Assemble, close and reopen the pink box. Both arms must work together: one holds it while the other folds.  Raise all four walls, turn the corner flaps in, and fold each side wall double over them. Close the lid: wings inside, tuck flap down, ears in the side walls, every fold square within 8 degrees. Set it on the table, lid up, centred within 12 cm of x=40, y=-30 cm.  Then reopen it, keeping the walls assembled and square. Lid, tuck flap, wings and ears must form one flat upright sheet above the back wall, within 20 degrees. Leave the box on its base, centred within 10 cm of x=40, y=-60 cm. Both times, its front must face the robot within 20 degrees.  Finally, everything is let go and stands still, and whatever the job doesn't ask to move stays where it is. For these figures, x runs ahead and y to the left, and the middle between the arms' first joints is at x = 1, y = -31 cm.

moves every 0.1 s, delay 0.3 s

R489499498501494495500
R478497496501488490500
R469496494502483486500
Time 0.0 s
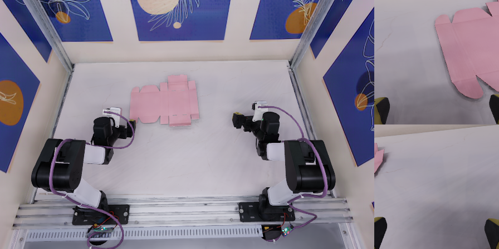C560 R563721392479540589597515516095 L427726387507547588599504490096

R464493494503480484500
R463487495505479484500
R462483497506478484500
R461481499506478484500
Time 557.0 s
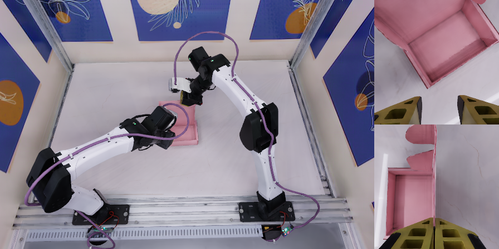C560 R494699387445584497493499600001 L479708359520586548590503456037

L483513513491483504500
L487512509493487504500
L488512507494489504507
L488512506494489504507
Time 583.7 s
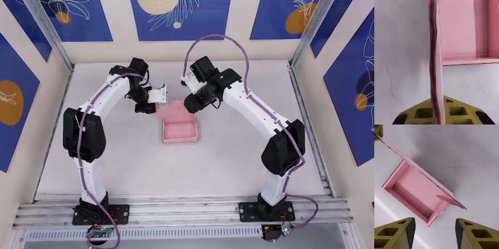C560 R505692382468589532575504565040 L466710387536593507503506400001

R506498509506532499505
R507499508505532499505
R507501508504532498505
R507503508503531497500
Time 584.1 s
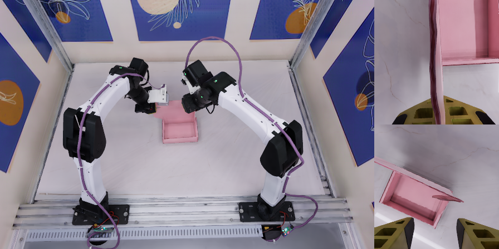C560 R505692381478589540590503544043 L466710387536593507503506400001

R507504508503524497500
R508504507503516496500
R508502506503511496500
R506500507504507496500
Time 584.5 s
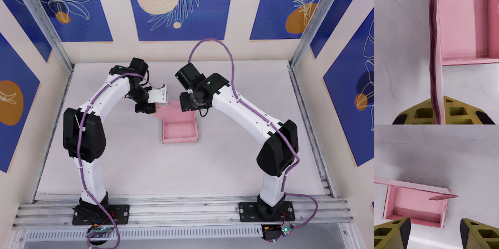C560 R505692382488589545598503520048 L466710387536593507503506400001

R504500507504505496500
R504501506503504496500
R503501505503503497500
R502500504502502498500
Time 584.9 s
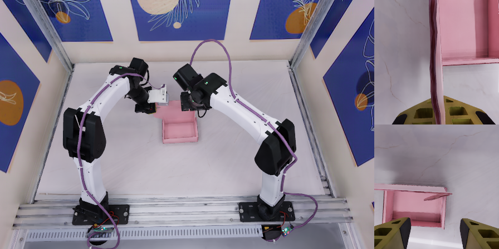C560 R506692382492589546599503512048 L466710387536593507503506400002

R502499502
hold
hold
hold
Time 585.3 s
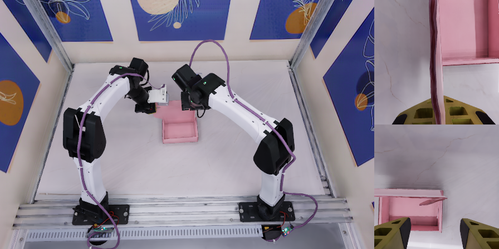C560 R507693383496588548600500509048 L466710387536593507503506400002

hold
R497509502500500500500
R495516504501501500500
R494521505
R495521505
R496519506
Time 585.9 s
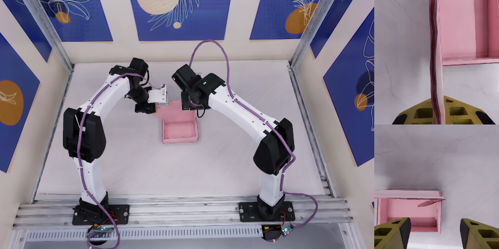C560 R507693384497588548600499508049 L466710387536593507503506400002

R497516506
R498516506
R498513506
R499512506
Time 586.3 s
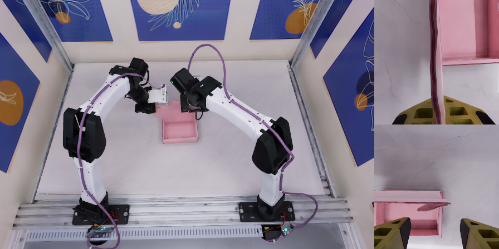C560 R506697384498588548600498508049 L466710387536593507503506400002

R499513506
R500516506
R501515506
R500512506
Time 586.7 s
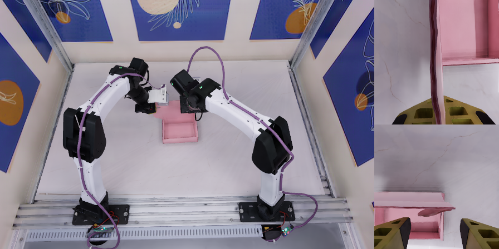C560 R505699385497587548600498508049 L466710387536593507503506400002

R500509505
R500509504
R501509504
R502509503
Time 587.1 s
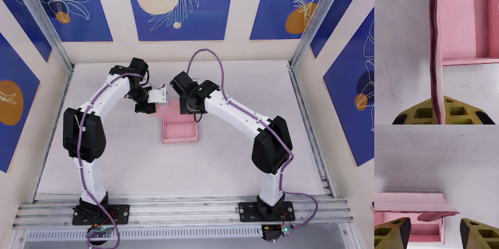C560 R505701385497587549600499508049 L466710387536593507503506400002

R501507502
R501503503
R500500503
R501500502
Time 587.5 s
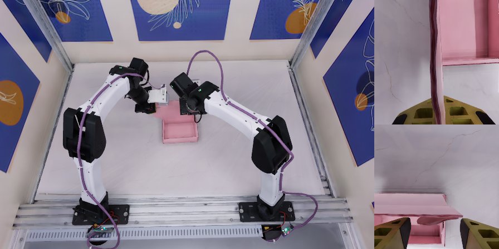C560 R505703385497587549600499508049 L466710387536593507503506400002

hold
hold
hold
hold
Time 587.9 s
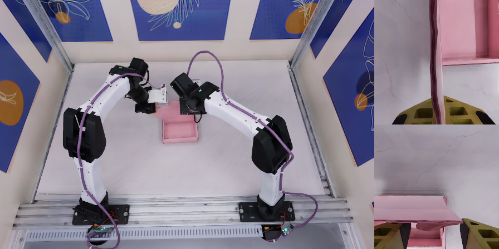C560 R505703386497587549600499508049 L466710387536593507503506400002

R502501499
R504501499
R506500499
R506498500
R503495500
R501492500
R501491497501500503500
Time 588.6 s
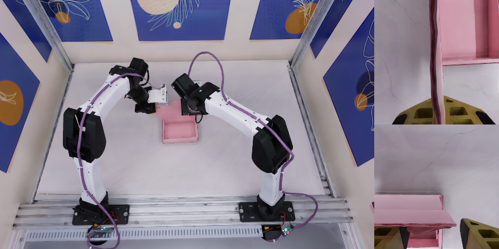C560 R507705386499588548600498507049 L466710387536593507503506400002

R502491494501500503500
R504490492501500503500
R505486492502500504500
R505481492503500505500
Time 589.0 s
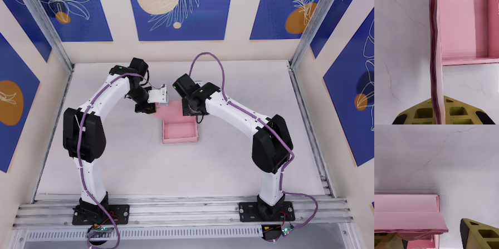C560 R508706386500588547600497507049 L466710387536593507503506400002

R505479493504500505500
R505479494504500505500
R506482494503499505500
R505482496503499505500
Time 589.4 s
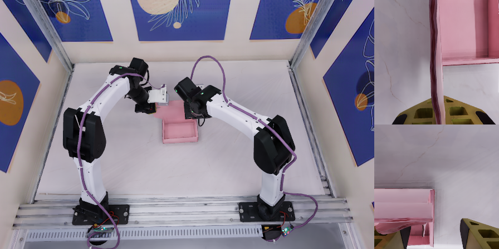C560 R510708383501589546600495507049 L466710387536593507503506400002

R506482497503499505500
R505482497503499505500
R504483496503499505500
R501483497503499505500
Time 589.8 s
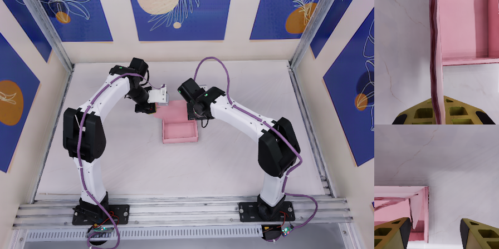C560 R513708382501589546600495507049 L466710387536593507503506400002

R499483497503499505500
R497483498503499505500
R497483498502499505500
R497483498502499505500
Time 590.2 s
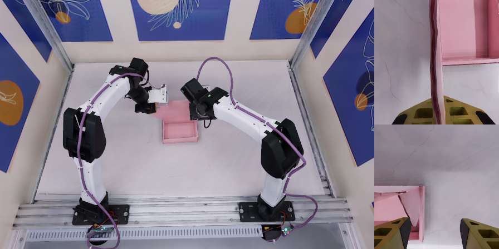C560 R515708382501588547600495506049 L466710387536593507503506400002

R497483498502499505500
R498484498502499504500
R498489499502499503500
R498495499
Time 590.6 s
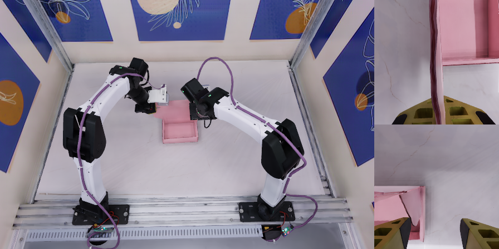C560 R515707382500588547600496507049 L466710387536593507503506400002

hold
hold
hold
R497499498505503500500
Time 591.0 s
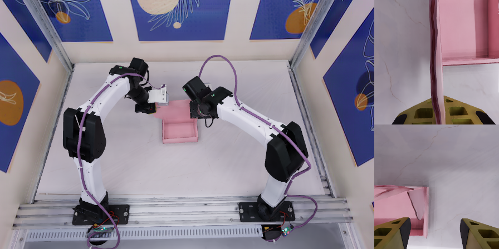C560 R515703381497587549600499507049 L466710387536593507503506400002

R494498495509507500500
R494497493514511499506
R493496492516513499506
R495494494518516499506
R498492497520518500500
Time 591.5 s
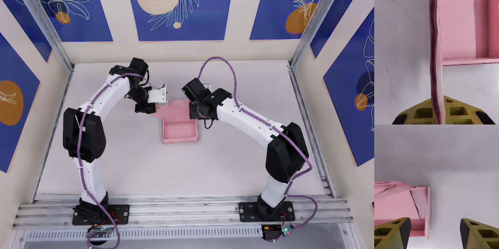C560 R513703380497586551600499506050 L466710387536593507503506400002

R498493502521518499505
R499494506521518498500
R499495510521518497505
R499500511520518496500
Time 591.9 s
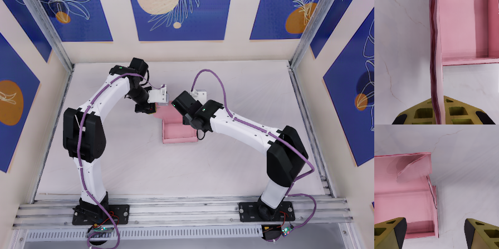C560 R509703376503578562600498497057 L466710387536593507503506400002

R497505511519518495505
R495504510519517495500
R497499509516513497500
R498494508513510498500
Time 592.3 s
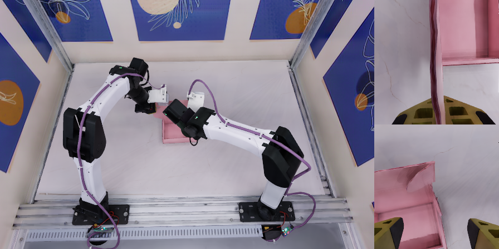C560 R507701377513566574599499485063 L466710387536593507503506400002

R502494511509507499500
R502497513507505499500
R503501514505504498500
R503502511505504497500
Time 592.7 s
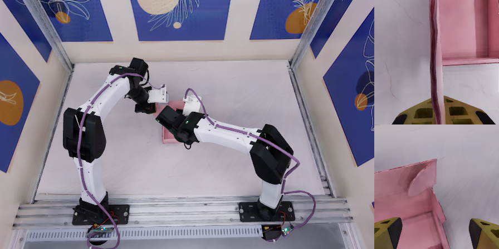C560 R506702379521558579597498476065 L466710387536593507503506400002

R505503512504504496500
R505505513503503495500
R505506514503503495500
R505506514502503495500
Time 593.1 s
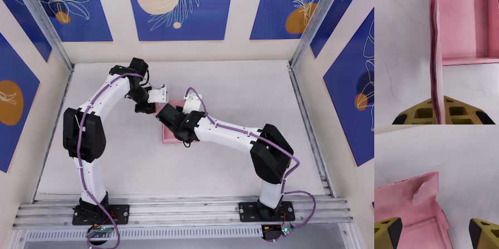C560 R506701381520557580597502474065 L466710387536593507503506400002

R503506510502502495500
R502505507502502495500
R501505506502502496500
R501505505502502496500
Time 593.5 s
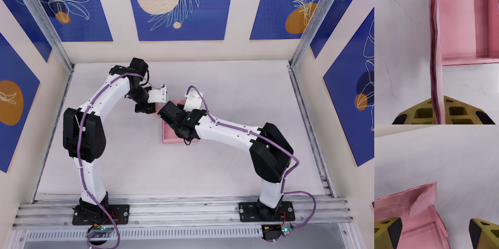C560 R507701383521556580596502473065 L466710387536593507503506400002

R501505505502502496500
R502505505502502495500
R502504504502502496500
R502501503502502497500
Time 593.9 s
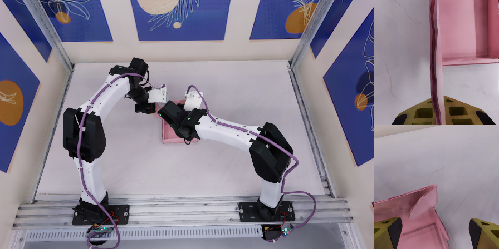C560 R507701384521556580596502474065 L466710387536593507503506400002

R501497503
R501496502
R501498501
hold
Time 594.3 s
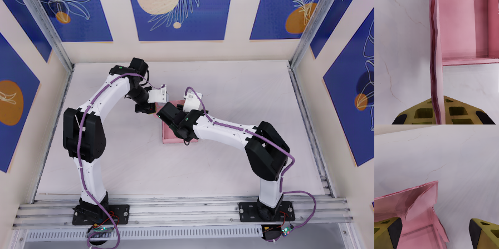C560 R507703384524554581596498472065 L466710387536593507503506400002

hold
hold
R501501501
R502501502
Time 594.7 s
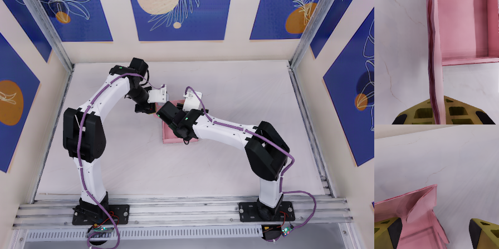C560 R507702385525553581596498472065 L466710387536593507503506400002

R503501503
R503501503
R501501502
hold
R499502499
R499502498
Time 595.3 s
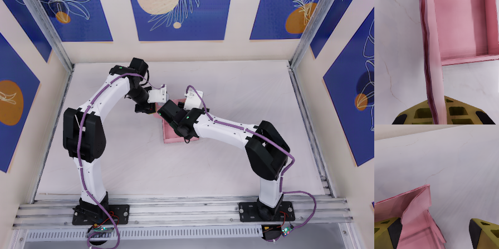C560 R508702386526553581596498471065 L466710387536593507503506400002

R499502498
R499502498
R500502498
R500503498
R500503498
R500503498
R500503498
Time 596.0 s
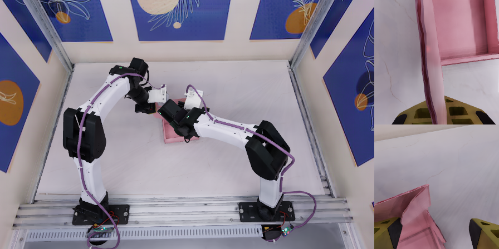C560 R508702387525552581596498471065 L466710387536593507503506400002

R500502498
hold
hold
hold
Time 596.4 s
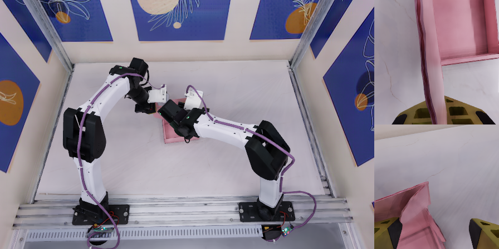C560 R508702387525553581596498471065 L466710387536593507503506400002

hold
R501496499
R502494499
R503494499
R504494499
R504494498
R505494498
R506494498
R506494498
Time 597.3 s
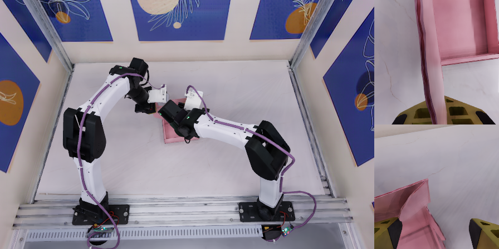C560 R509703386525553581596498472065 L466710387536593507503506400002

R505494499
R504494500
R503494501
R503494501
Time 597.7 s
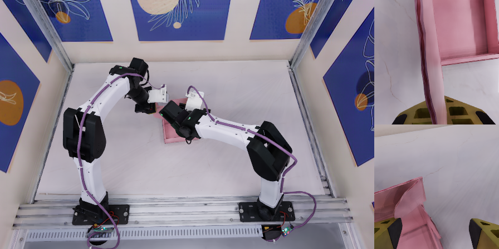C560 R509703385525554581596497472065 L466710387536593507503506400002

R502494501
R502496501
R501498500
hold
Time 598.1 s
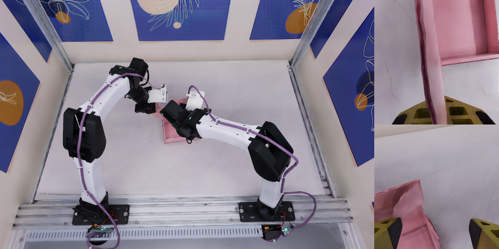C560 R510702385525553581596498472065 L466710387536593507503506400002

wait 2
R498498498
R496497496
R493496496
R491496496
R489495497
R486495497
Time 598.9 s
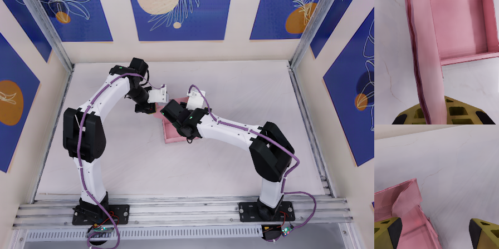C560 R510701386525553581596498472065 L466710387536593507503506400002

R489499497
R492504498
R494508500499501497500
R494508503499501497500
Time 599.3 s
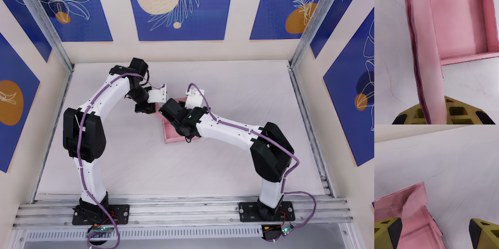C560 R508698385523553581596500472065 L466710387536593507503506400002

R494508505
R494508506
R495508506
R494507505
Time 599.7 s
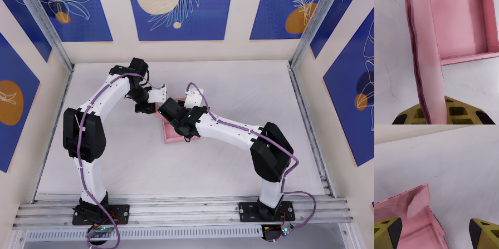C560 R508698385523553581596501472065 L466710387536593507503506400002

R495507506
R495507506
R497508506
R498508507
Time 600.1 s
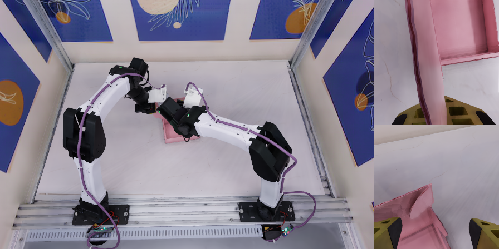C560 R507698386523553582596501472065 L466710387536593507503506400002

R499508507
R498508507
R498508506
R497508505
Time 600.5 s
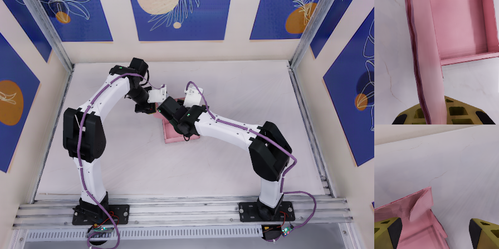C560 R508698386524553581596500472065 L466710387536593507503506400002

R497508505
R498508505
R498508505
R499509505
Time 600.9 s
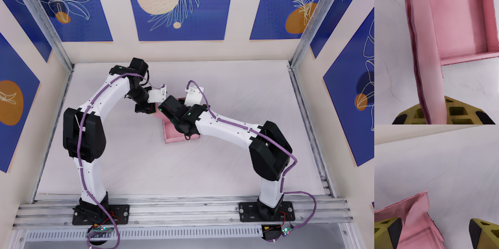C560 R509698387525553581596499472065 L466710387536593507503506400002

R498509503
R497509502
R497509502
R497509502
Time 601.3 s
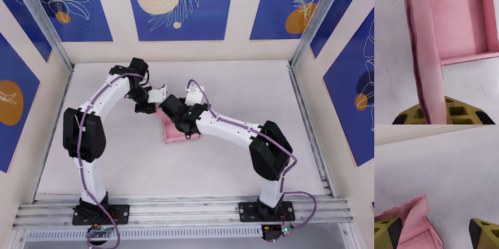C560 R509698388525553581596499471066 L466710387536593507503506400002

R497509501
R497509501
R498509501
R498508501
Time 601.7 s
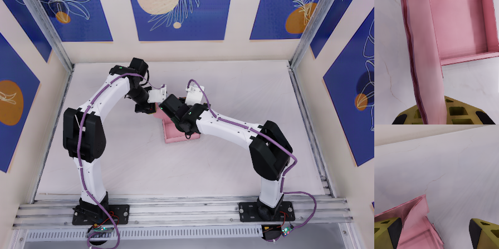C560 R509698388524553581596499472066 L466710387536593507503506400002

R499507500
R500504500
hold
hold
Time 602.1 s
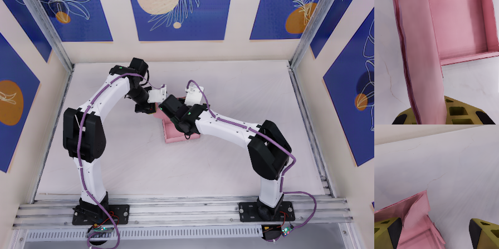C560 R509699389524553581596499472066 L466710387536593507503506400002

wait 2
R502500501
R503500501
R503500501
R504499501
R504498501
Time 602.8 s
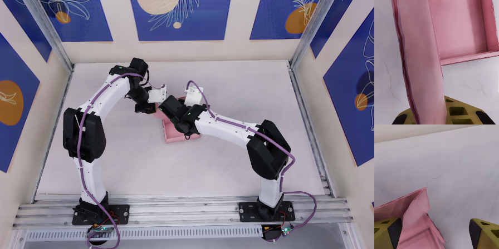C560 R509700389525553581596498472066 L466710387536593507503506400002

R504498501
R504496500
R504494500
R504493499
